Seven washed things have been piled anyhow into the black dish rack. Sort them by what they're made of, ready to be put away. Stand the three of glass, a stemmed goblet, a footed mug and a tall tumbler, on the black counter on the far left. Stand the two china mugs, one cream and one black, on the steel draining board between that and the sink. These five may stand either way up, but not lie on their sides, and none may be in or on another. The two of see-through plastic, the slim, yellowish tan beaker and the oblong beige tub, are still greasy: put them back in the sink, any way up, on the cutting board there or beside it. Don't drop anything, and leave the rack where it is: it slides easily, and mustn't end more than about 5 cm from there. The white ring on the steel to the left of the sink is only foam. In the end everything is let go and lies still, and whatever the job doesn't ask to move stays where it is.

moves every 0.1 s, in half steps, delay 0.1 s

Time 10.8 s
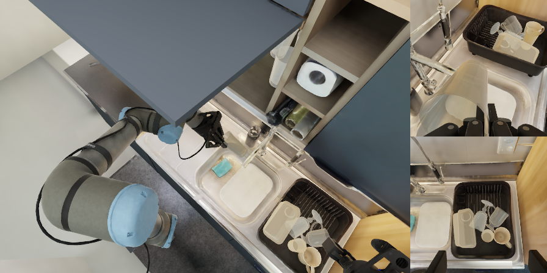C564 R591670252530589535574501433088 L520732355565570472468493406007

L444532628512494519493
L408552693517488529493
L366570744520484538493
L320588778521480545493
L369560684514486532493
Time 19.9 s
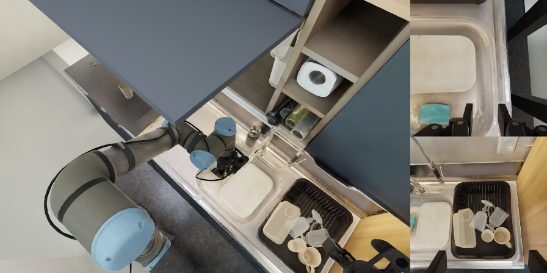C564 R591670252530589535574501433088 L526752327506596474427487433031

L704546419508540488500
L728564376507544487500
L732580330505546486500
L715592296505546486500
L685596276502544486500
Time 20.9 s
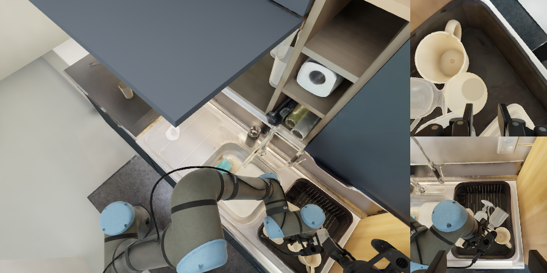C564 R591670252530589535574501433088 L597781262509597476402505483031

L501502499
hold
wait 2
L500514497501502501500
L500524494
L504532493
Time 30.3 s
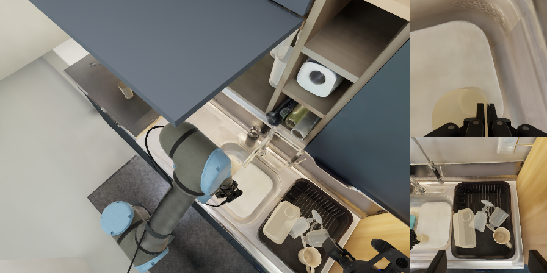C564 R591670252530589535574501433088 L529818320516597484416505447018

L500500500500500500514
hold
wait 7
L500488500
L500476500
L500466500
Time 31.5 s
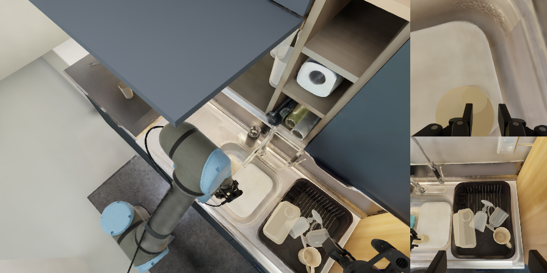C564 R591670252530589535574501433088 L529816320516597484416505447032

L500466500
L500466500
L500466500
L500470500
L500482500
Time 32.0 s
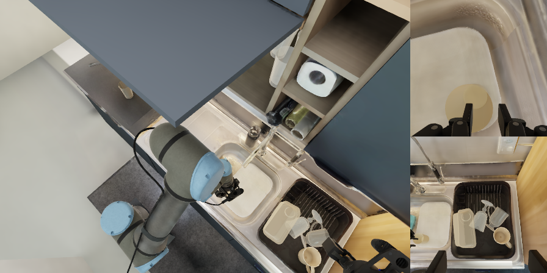C564 R591670252530589535574501433088 L529808320516597484416505447032

L500494500
hold
hold
L512492492
L546474474503502503500
L589446443504504504500
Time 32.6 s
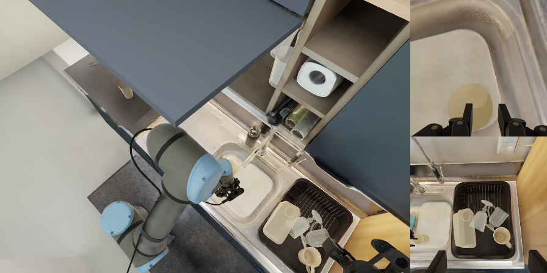C564 R591670252530589535574501433088 L531806319516598484416505447032

L623416409507506504500
L636390375507506504500
L632372350509506503500
L612370339507506501500
L581386354506504500500
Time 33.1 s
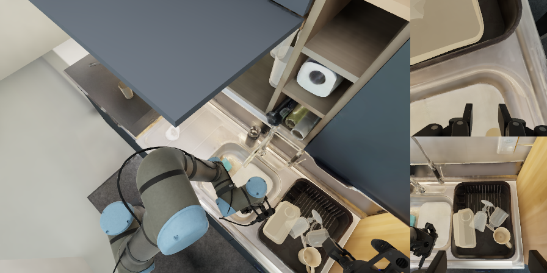C564 R591670252530589535574501433088 L557785294512599489413505451032

L546422398
L518462454
L504488490
hold
hold
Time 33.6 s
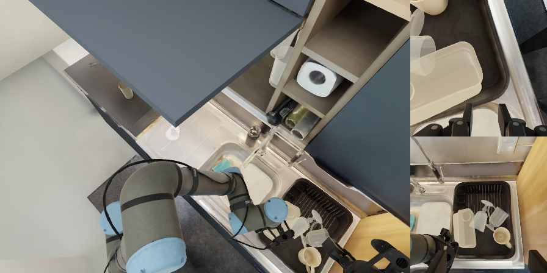C564 R591670252530589535574501433088 L565772278512599491413506452032

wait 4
L514502494503504500500
L549510480506512500500
L593522456507522501500
L629538429509530503500
L645548406511536502500
L642558389513538501500
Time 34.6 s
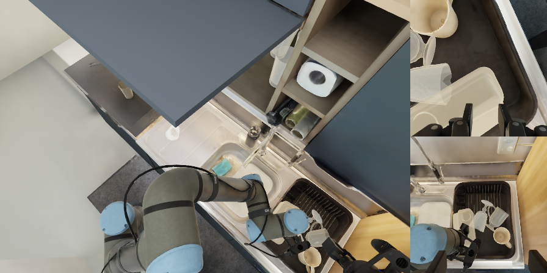C564 R591670252530589535574501433088 L584776269511599494407508465032

L623560385511536502500
L594556396509528503500
L557540427507518501500
L521520465504508501500
L501508490
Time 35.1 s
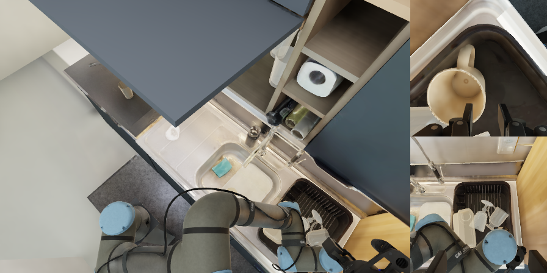C564 R591670252530589535574501433088 L607787248509600500401509488032

L497504497
L499506499
L499506499
L499504499
hold
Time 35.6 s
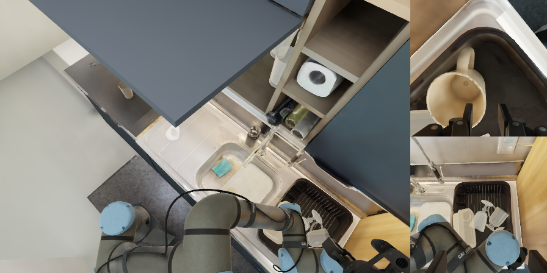C564 R591670252530589535574501433088 L607787248509600500401509488032

hold
L503510497499500501489
L506520497499500504489
L506528497499500504490
L503530500
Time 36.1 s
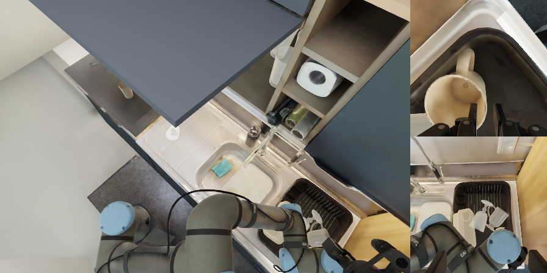C564 R591670252530589535574501433088 L608789247507600500401507488021

L501532499
L501524499
L501520499
L501518499
L501518499
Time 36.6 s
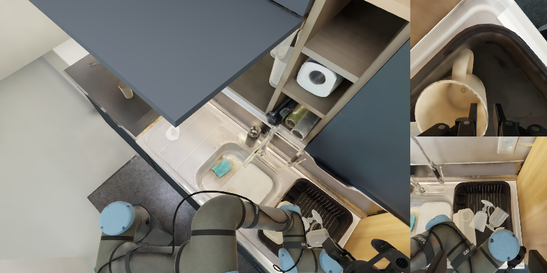C564 R591670252530589535574501433088 L608796247507600500401506488021

L501514499
L501508499
L500506500
L500502500500500500479
L500500500500500500479
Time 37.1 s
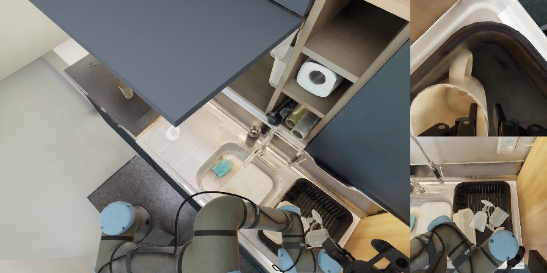C564 R591670252530589535574501433088 L608798247507600500401507488021

L500500500500500500479
L500500500499500501495
L500502500499500501495
L500502500499500501494
hold
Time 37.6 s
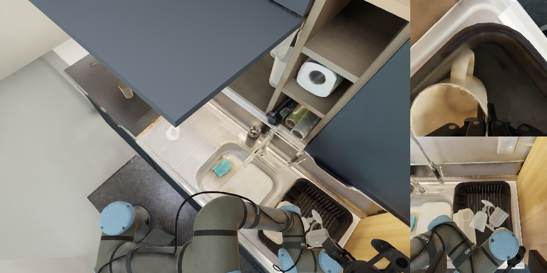C564 R591670252530589535574501433088 L608797247506600499401506488006

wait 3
L497498500
L496494502
L493484499
L493472499
L493462499
L491462497
L493464496
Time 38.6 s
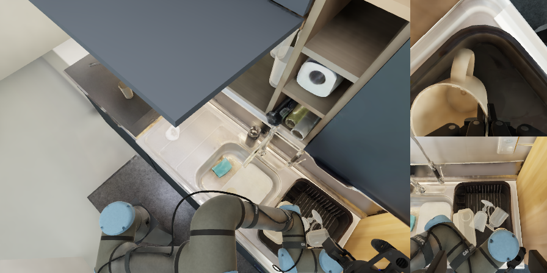C564 R591670252530589535574501433088 L607793247506600499401506488006

L496470496
L496468496
L493466496
L490462496
L490464496
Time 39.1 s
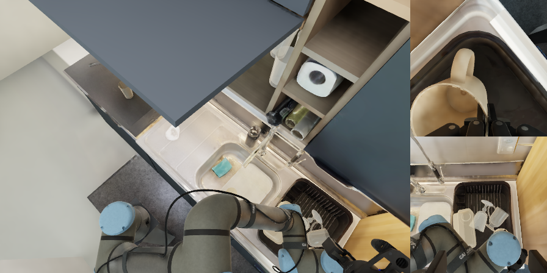C564 R591670252530589535574501433088 L605786246506600499401506488006

L493464496
L496470496
L497480497
L499490499
L500494500
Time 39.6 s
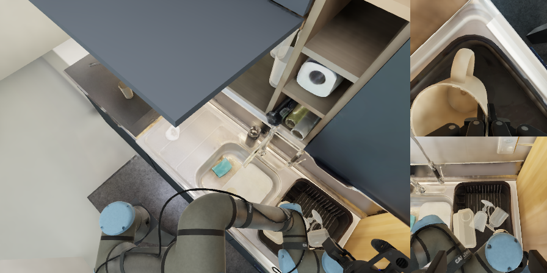C564 R591670252530589535574501433088 L603782246506600499401506488006

L501494499
L501494499
L501496499
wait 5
L501488520500494497495
L498458575500482492495
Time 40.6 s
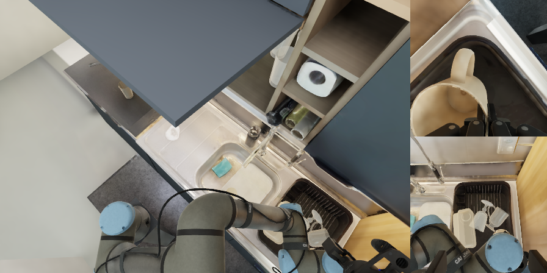C564 R591670252530589535574501433088 L603780246506600499401506488006

L490416652498464482495
L470378720498448473495
L437354761496434466495
L448404676499456477495
L424402678499452475495
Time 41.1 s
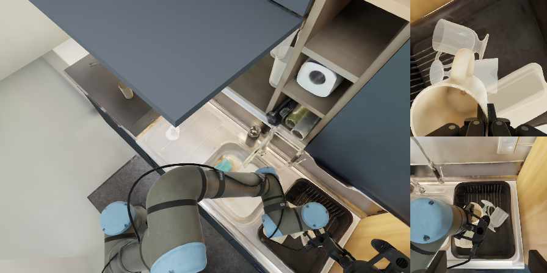C564 R591670252530589535574501433088 L597758286524597503413522455006

L391394696500444470495
L401406673500450473495
L390418644502454474495
L372424635503452473495
L333406662505440469495
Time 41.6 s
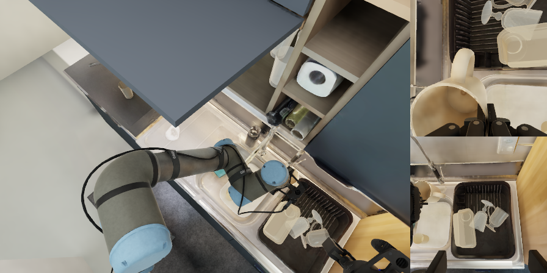C564 R591670252530589535574501433088 L571735327542589518447540425005

L367436611505454474495
L413464564504472484495
L461486527501488493495
L490498507
hold
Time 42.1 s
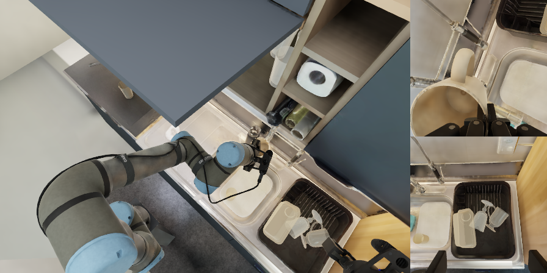C564 R591670252530589535574501433088 L552725341547583529469547417005

hold
hold
L492518523499496504495
L472558580496488513495
L431614657492478523495
L382668718487470532495
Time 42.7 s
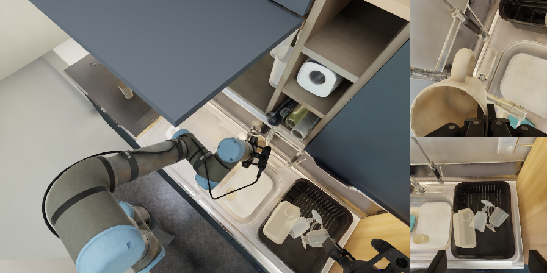C564 R591670252530589535574501433088 L548735354539587530472543414005

L409622650489478523495
L379640653485476525495
L334670660478472526495
L349650638481476523495
L344644606479478519495
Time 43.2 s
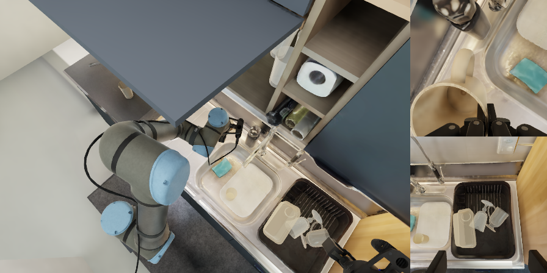C564 R591670252530589535574501433088 L519768391516596524483527405005

L333646588478478518495
L353626573482480516495
L391592538485488510495
L426562521490492507495
L437552518490492505495
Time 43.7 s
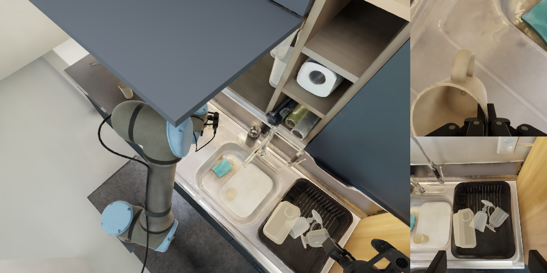C564 R591670252530589535574501433088 L486796407502599511495511401005

L486512503
hold
hold
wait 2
L499512499500502503495
L499524499
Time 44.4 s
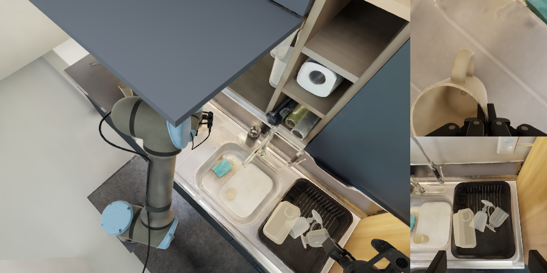C564 R591670252530589535574501433088 L485798408501599510496510401005

L500532500
L501528499499500501495
L501522499
L501516499
L500512500
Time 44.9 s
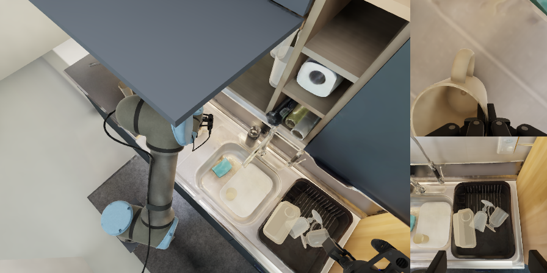C564 R591670252530589535574501433088 L484803408500600510496509401005

L501508501
L500506500499500501495
L500504500500500503524
L501504499499500501524
L501502499500502500524
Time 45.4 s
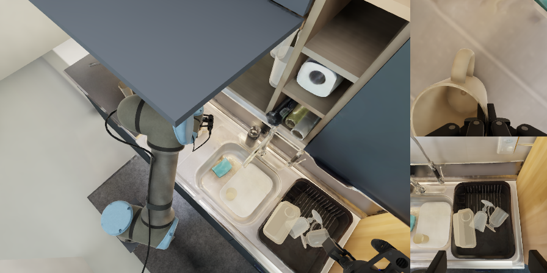C564 R591670252530589535574501433088 L484805408499600509496509401011

L501502499500500500512
hold
hold
hold
hold
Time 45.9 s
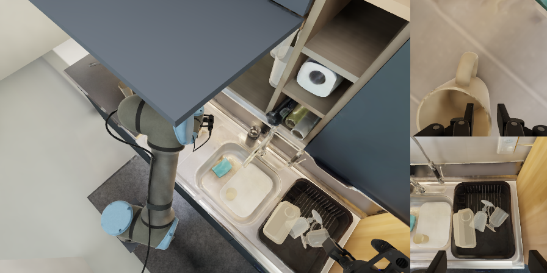C564 R591670252530589535574501433088 L485805408499600509496509401029

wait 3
L500488497
L500476497
L500466497
L501464499
L500464497
L501468499
L500474500500500500540
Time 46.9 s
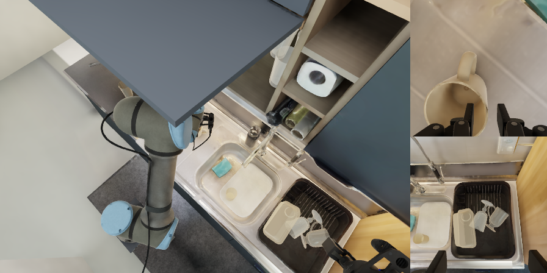C564 R591670252530589535574501433088 L485798407499600509496509401029

L500480500500500500540
L500486500500500500540
L500492503500500500540
L500498500500500500529
L500496503500500500516
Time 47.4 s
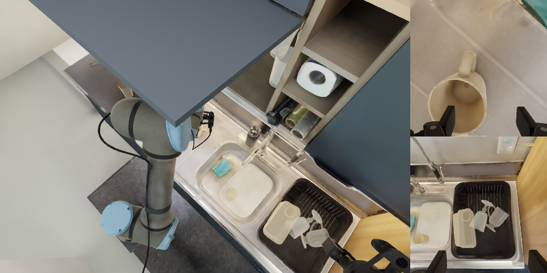C564 R591670252530589535574501433088 L485795407498600509495509400083

hold
hold
hold
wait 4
L517490497503500500500
L560460485511500500500
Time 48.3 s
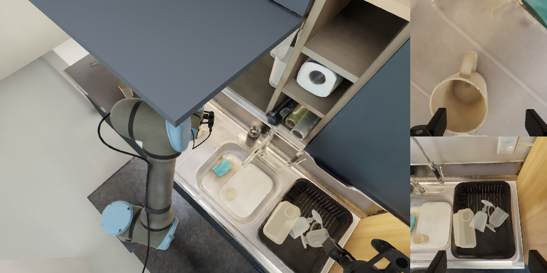C564 R591670252530589535574501433088 L485795407498600509495509401085

L622418463523500499500
L675380433531498496500
L706354399536498490500
L713338368539496482500
L698336346537496475500
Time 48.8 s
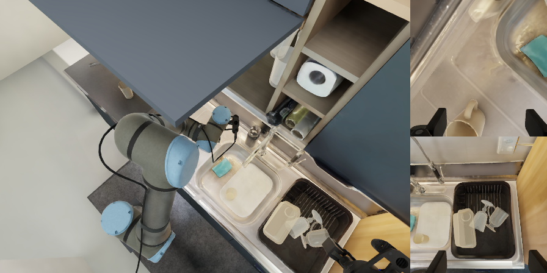C564 R591670252530589535574501433088 L518771393502595530497530405085

L667348341532496472500
L622378360523498475500
L573422404514500483500
L531468455505500491500
L505494488
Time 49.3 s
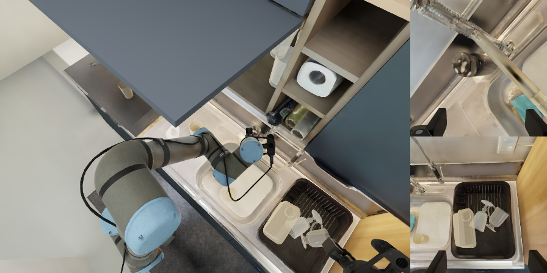C564 R591670252530589535574501433088 L549743364518586548506548413085

hold
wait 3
L512506492
L551516471501500499500
L604532435504498496500
L652550393507498493500
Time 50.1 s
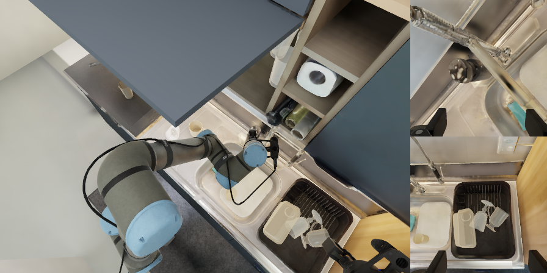C564 R591670252530589535574501433088 L555744360519585549507549413085

L683566348511498488500
L697584301512498484500
L692598255513498480500
L617568330507500487500
L598572313508502486500
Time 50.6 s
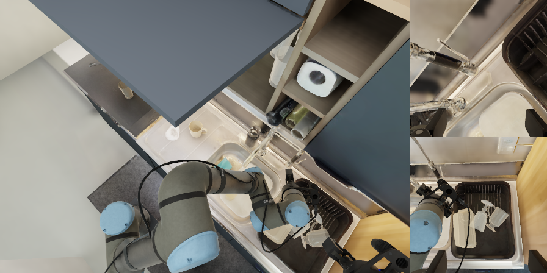C564 R591670252530589535574501433088 L598763315528577557515555418085

L590582280508502480500
L577574303508502483500
L546568321505502483500
L533568318505502483500
L531580285503504479500
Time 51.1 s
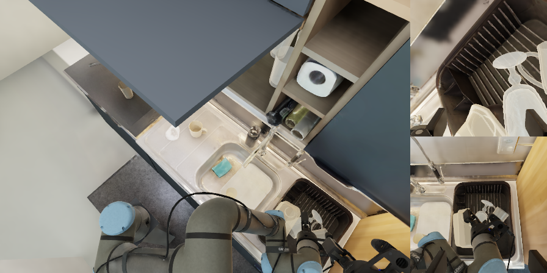C564 R591670252530589535574501433088 L612776278538570560521557420085

L511552368502502486500
L502526442500502494500
L501508487
hold
hold
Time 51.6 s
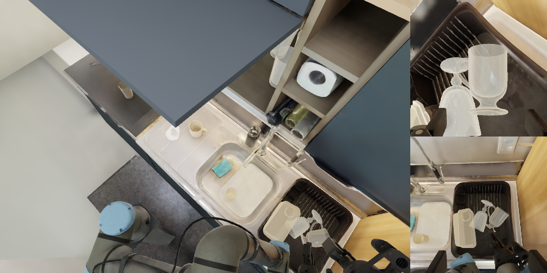C564 R591670252530589535574501433088 L614785255544566560524556421085

hold
L504508504
L506516508
L507520510
L506520511
L506518508
L506516508
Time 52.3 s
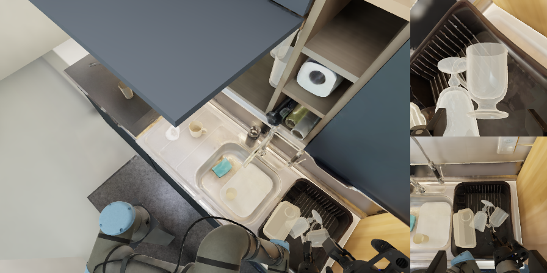C564 R591670252530589535574501433088 L616788257544566560524556421085

L504512504
L504510507
L503512506
L503512506
L504510504
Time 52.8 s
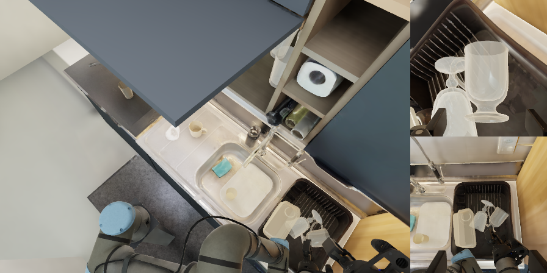C564 R591670252530589535574501433088 L617790258544566560524556421085

L504508504
L503508506
L502510504
L502508504
L501508501
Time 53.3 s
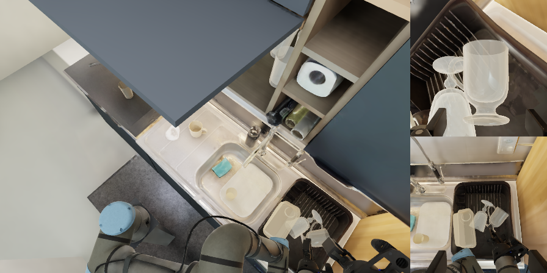C564 R591670252530589535574501433088 L617792259544566560524556421085

L501506501
L503506503
L502506504
L502508504
L501508501
